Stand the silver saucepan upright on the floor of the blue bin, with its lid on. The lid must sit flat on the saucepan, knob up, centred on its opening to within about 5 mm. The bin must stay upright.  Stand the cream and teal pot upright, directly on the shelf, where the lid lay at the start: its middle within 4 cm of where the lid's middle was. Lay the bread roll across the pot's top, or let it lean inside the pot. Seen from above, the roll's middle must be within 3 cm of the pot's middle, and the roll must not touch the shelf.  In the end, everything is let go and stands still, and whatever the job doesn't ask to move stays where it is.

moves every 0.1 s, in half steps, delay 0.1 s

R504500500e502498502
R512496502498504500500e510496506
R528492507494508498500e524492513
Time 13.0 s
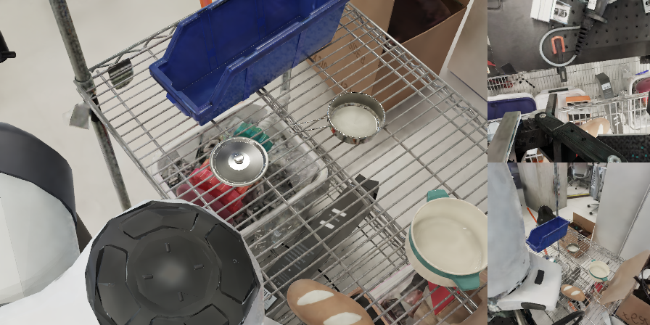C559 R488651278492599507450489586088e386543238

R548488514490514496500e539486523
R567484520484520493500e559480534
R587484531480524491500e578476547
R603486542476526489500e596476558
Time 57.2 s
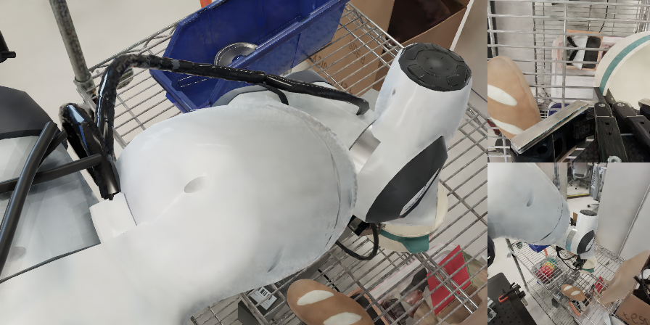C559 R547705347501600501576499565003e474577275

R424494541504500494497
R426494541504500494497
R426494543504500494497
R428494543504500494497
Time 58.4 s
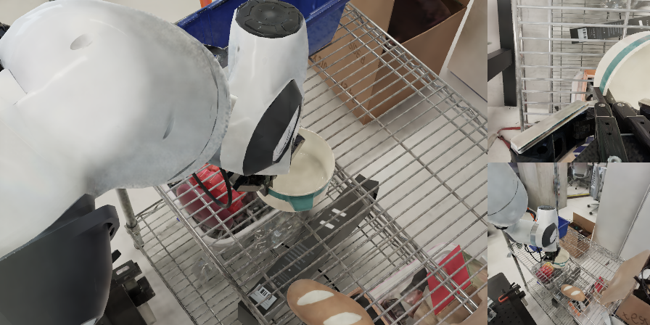C559 R508706364501600500576499565003e462567284

R434504554506500496497
R458502543506500496497
R467508539506500496497
R475512537506500494497
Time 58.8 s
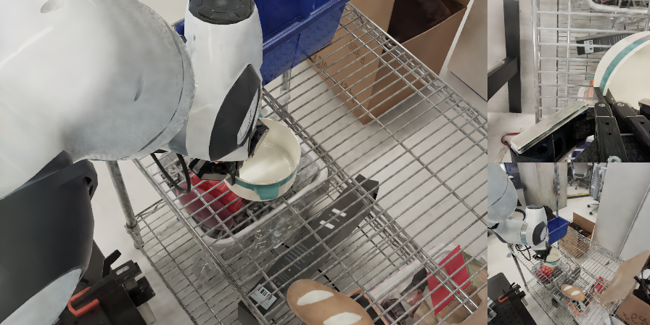C559 R496708369501600500576499565003e459566287

R479516537506500494497
R487514534506500496497
R495520532508500496497
R505524528508500496497
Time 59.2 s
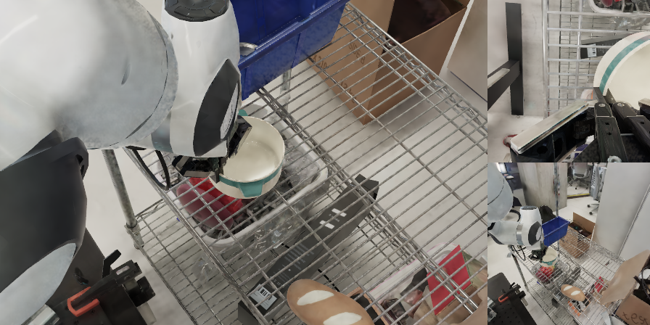C559 R491710371502600499576499565003e458566290

R511528526508500496497
R511530526508500498497
R511530530508500498497
R511524530508500498497
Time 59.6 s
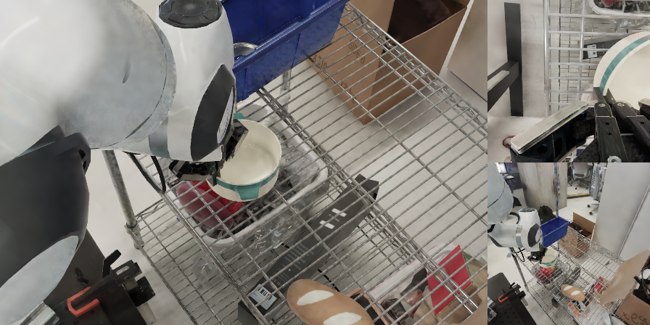C559 R490712371502600499576499565003e458567291

R513524530508500498497
R515524533508498498497
R515522533508498498497
R517518533508500498497
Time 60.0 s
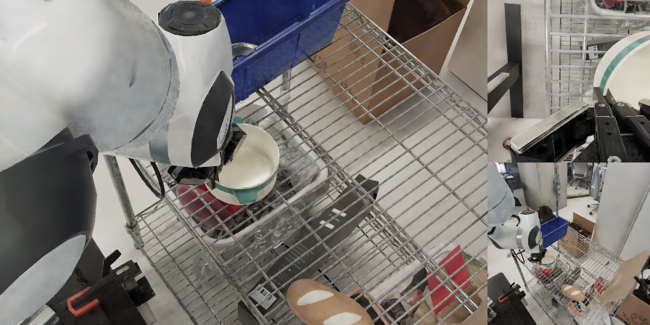C559 R490714370502600499576499565003e458568291

R517514533508500498497
R519512533508500498497
R519510535506500498497
R519510535506500498497
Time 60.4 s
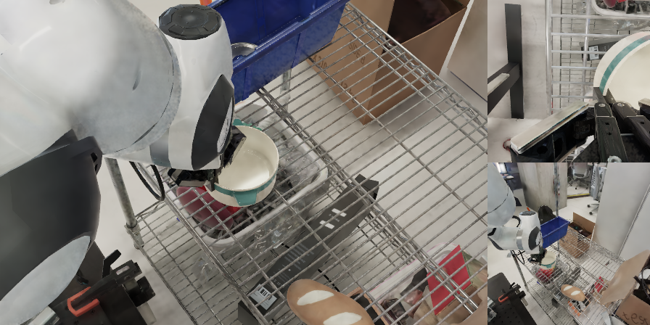C559 R490715371502600500576498565003e459569292

R515510531506498498497
R511508520
R506506510
R504502502
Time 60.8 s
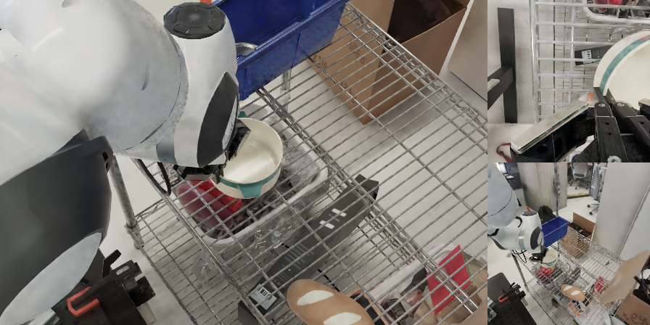C559 R491716374503600503576496565003e460571293

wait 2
R498500496
R498500496
R498500496
R498500496
R498500496
R498500496
R498500496
R498500496500500500533
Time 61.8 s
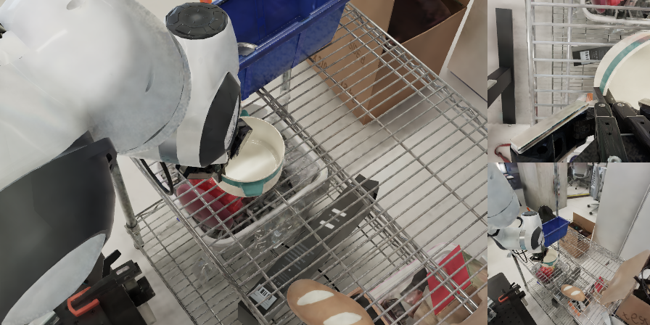C559 R492716375503600503576496565003e460571293

R498500496500500500533
R498498496500500500531
R498498498500500500522
R500470498500498500513
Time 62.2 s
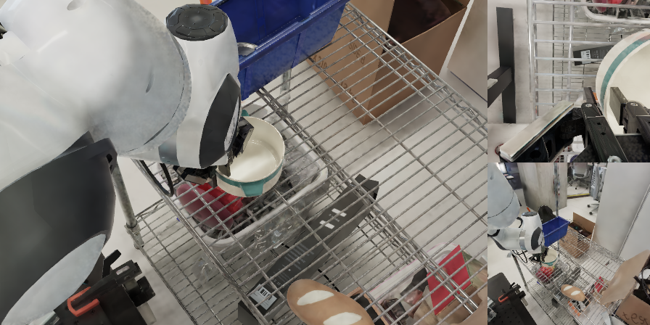C559 R492717374503600503576496565032e460571293

R502444498500496500500
R513414482498492500500
R521390463498490502500
R530396439496490504540
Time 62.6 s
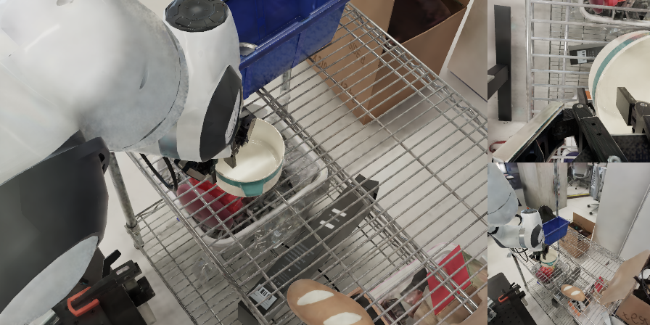C559 R494712375504600504573495568036e459569291

R535410423496492504540
R537434413496492506540
R535452413496492506540
R535466413496492506531
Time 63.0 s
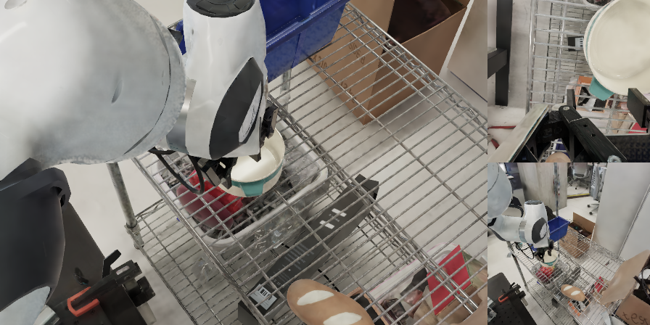C559 R502700366504600503569495572061e457562282

R535472417496494506523
R535478419496494508514
R537480419498494508500
R539482421498494506500
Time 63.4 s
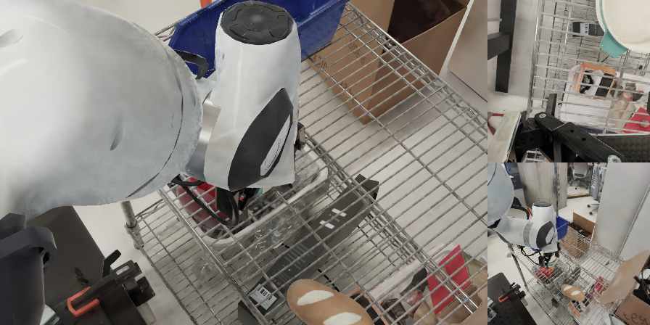C559 R510699354504600502566496575088e458560276

R539482421498494506500
R539482423498494506500
R539482423498494506500
R541482423498494506500
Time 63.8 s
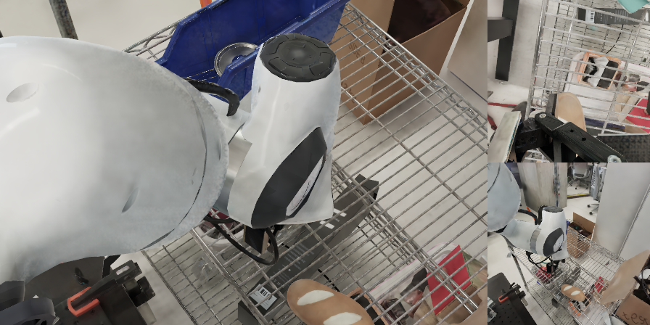C559 R519699341503600501562497578088e459559270

R541482423498494506500
R524482447500496506500
R522482453500498506500
R520482459500498506500
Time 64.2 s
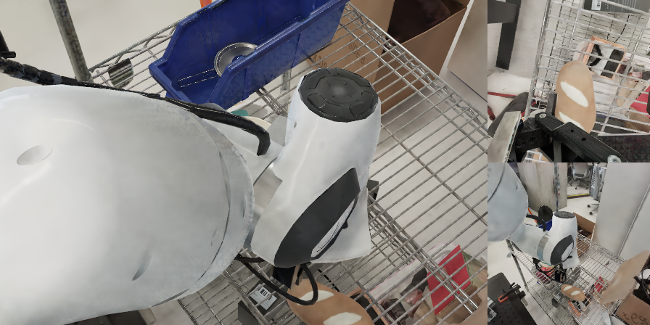C559 R526698332502600500560498580088e460559266

R519482461500498506500
R515482471
R513482474500498504500
R513482478
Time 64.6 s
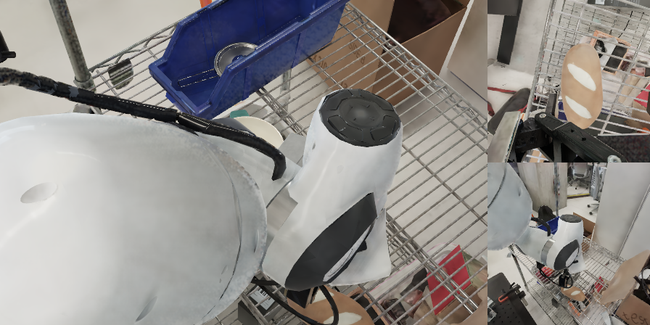C559 R529698327502600501558498582088e461559263

R511482480
R513482480
R513482482498500506500
R509484486
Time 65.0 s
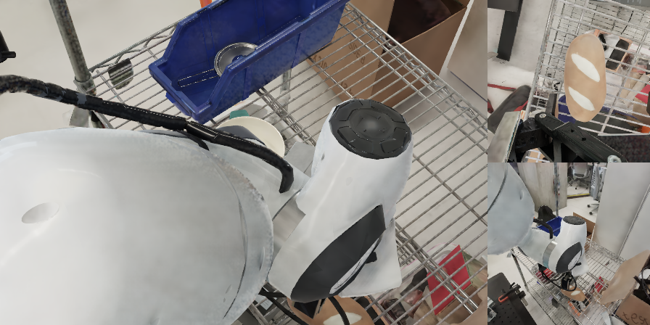C559 R531698324502600500557498582088e461559262

R508484488
R508486488
R508486488
R506488490
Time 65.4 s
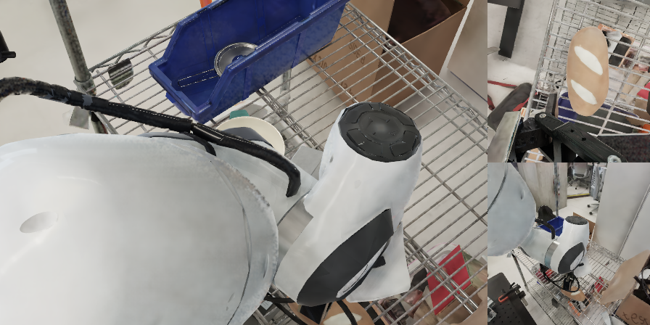C559 R532698322502600500556499583088e461559262

R504488494
R502488498
R500488500
R500488500
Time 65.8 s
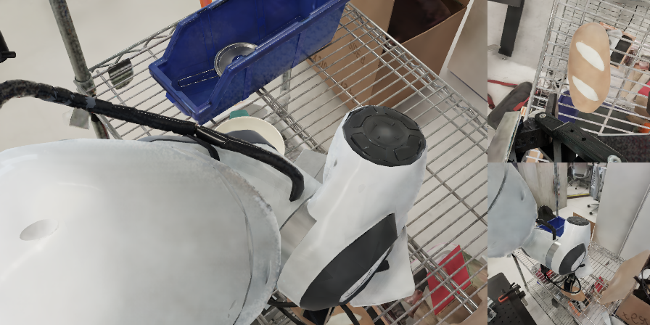C559 R533698321502600499556500583088e461559261

R500490500
R500492502
R498494502
R496496502
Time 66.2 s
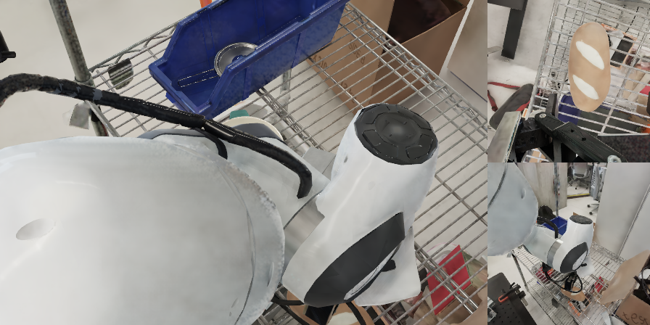C559 R534697321500600499557501582088e461559261

R496498500
hold
hold
hold
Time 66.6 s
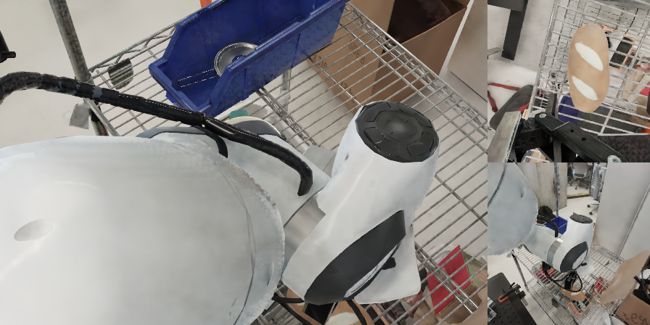C559 R533696321499600500557501582088e462559261

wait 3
R498522498
R498546498500504500500
R500572498
R506594502502508498500
R510604506502508496500
R512600510500506494500
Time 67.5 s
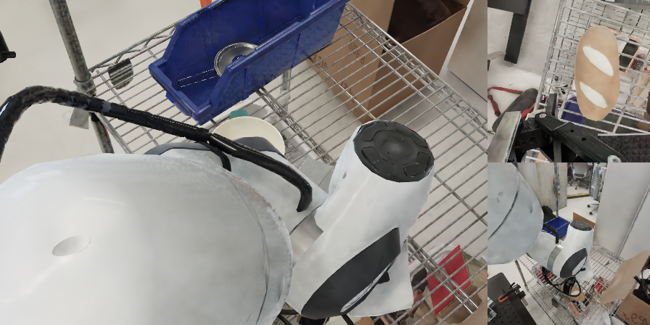C559 R532703319497600500558502581088e464561261

R514588513500504494500
R517572515500502494500
R521560515500502494500
R521550515498502494500
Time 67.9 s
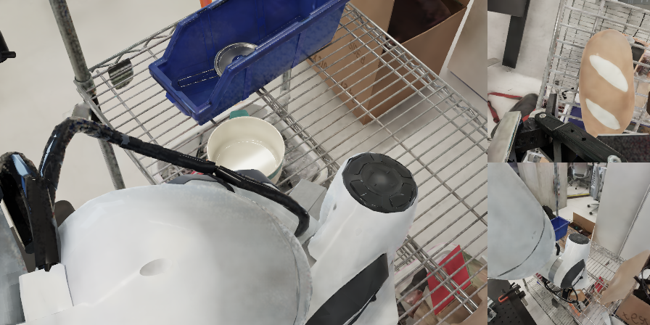C559 R530713319497600500559502581088e469567263

R522546513498502494500
R520544513498502494500
R520542513500502492500
R520542511500502492500
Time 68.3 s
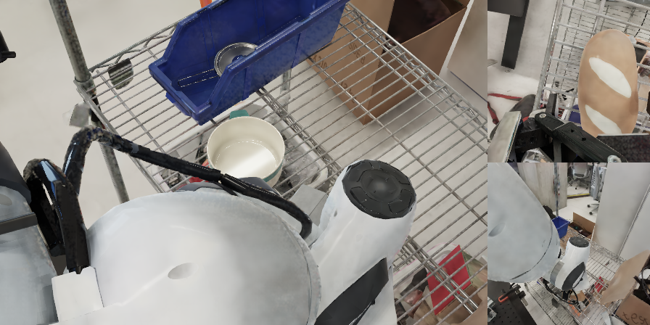C559 R531717319497600500559502581088e471569264

R518542511500502494500
R518536511498502494500
R518530511498502494500
R518526511498502494500
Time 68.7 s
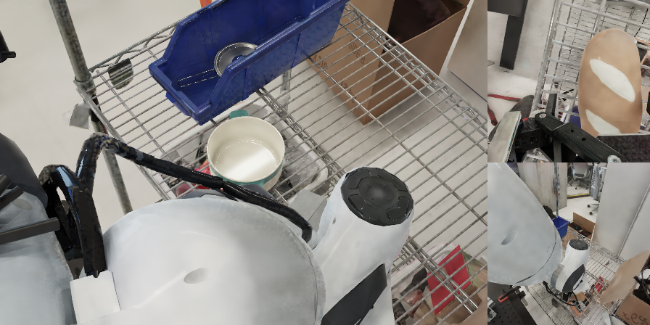C559 R531719319497600500559502580088e472571264

R518524511498502494500
R516524511498502494500
R516524509498502494500
R512522508
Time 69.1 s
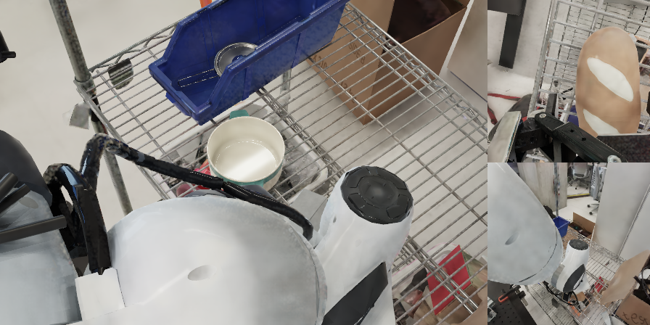C559 R532720320498600500560501580088e472571265

R508516506
R506508504
R504500500
R502496498
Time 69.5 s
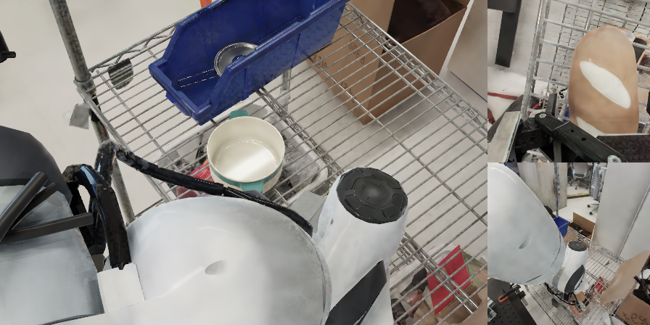C559 R533723321499600500560501580088e474574266

R500494498
R498496498
R496496498
R496496498
R496496498
R496496498
R496496498
R496496498
R496496498500498500460
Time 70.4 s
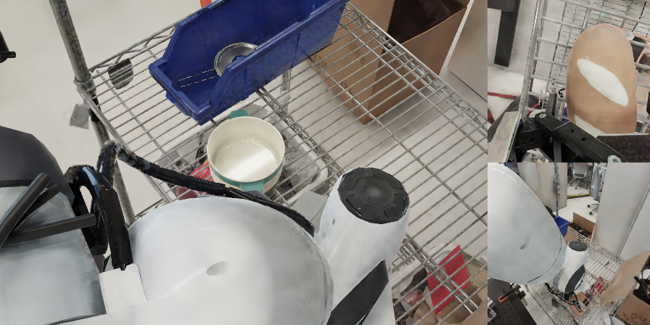C559 R533723321500600500560500580088e474574266

R496496498500498500460
R496496498500498500460
R496496498500500500460
R496496498500500500460
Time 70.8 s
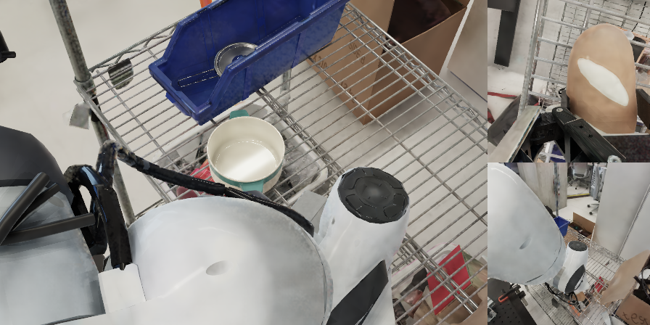C559 R533723321500600499560500580057e474574266

R498496498500500500460
R496472500502500500460
R498446502502500500460
R491408518502500500460
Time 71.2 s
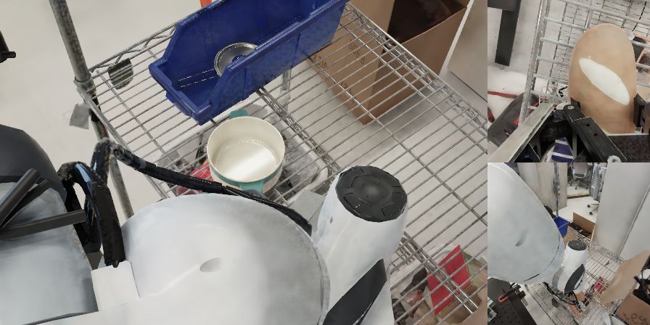C559 R533721321501600500560500580050e472571266

R483380529
R468384545
R460398555
R452428564498500506490
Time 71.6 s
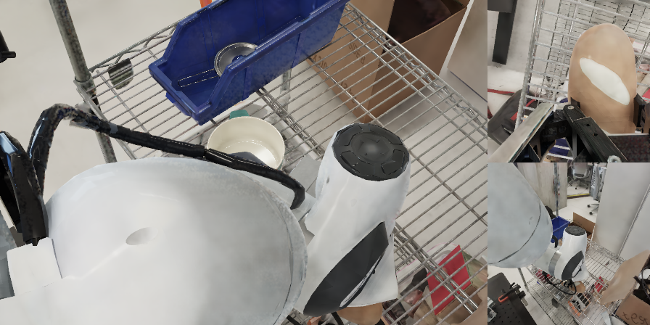C559 R532707326503600501560498580050e467565265

R449450570498502506490
R449470578500504506490
R451480586500504506490
R453488588500504506490
